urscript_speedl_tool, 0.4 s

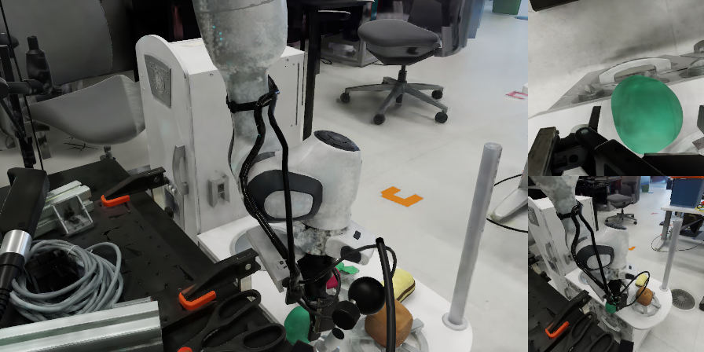R 66 626 605, -12 99 -4, -38 -1 93, 87. Camera 663, 0 49 87, 100 0 0

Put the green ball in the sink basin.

speedl(in_tool([0.000, -0.001, 0.001, 0.00, 0.00, 0.00]), a=5)
rq_move(0)
